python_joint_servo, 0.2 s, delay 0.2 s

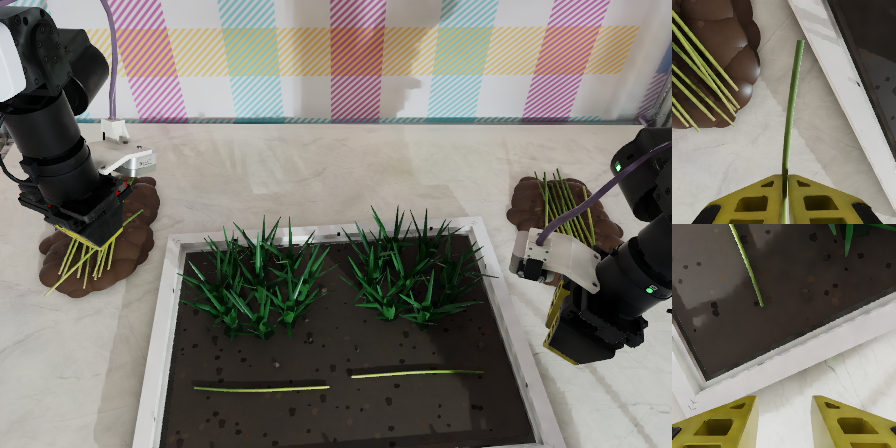R joints 2 88 62 -61 -22 -63, 266 -234 95, 3 37 -93, 92 -38 -12, 24. L joints -5 115 103 -78 0 21, 383 268 118, -1 0 -100, -45 -89 1, 3. Camera -30 -1 585, 68 -1 -73, -1 -100 0
right.servo_j([0.038, 1.528, 1.077, -1.068, -0.385, -1.108])
right.gripper.move(0.024)
left.servo_j([-0.092, 2.003, 1.801, -1.364, 0.005, 0.370])
left.gripper.move(0.003)

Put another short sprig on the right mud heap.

right.servo_j([0.161, 1.555, 0.936, -0.850, -0.510, -1.329])
right.gripper.move(0.025)
left.servo_j([0.053, 2.377, 2.264, -1.384, 0.012, 0.082])
left.gripper.move(0.000)
